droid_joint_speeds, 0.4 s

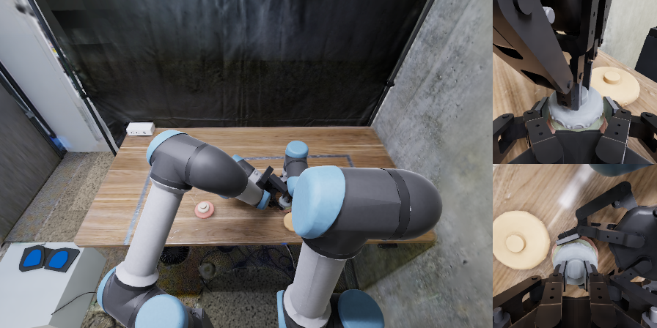R joints -184 -78 124 -136 -90 -129, 470 -149 68, 0 0 -100, 82 58 0, 20. L joints -211 -44 104 -153 -155 87, 470 -145 33, -46 -78 -43, -86 50 1, 62. Camera -121 44 930, 68 -2 -74, -3 -100 0

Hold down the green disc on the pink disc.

[0.00, -0.10, -0.05, 0.16, 0.00, 0.00, 1.00, 0.00, 0.00, 0.00, 0.00, 0.00, 0.00, 0.74]
